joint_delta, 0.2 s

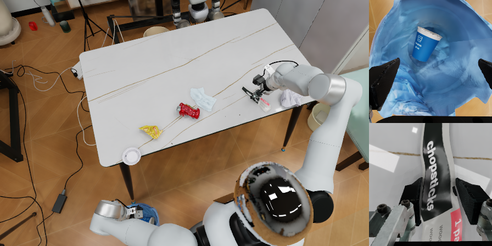R joints -112 -59 24 76 129 -21 -26, 599 -418 769, 31 11 -94, 32 -95 0, 41. L joints 9 -50 108 -47 -32 -22 18, 281 394 300, -8 -25 -96, -99 17 4, 92. Camera -30 214 1936, 45 -16 -88, -34 -94 0

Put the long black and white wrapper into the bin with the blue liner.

R538496490507492476484459 L500500500500500500500501
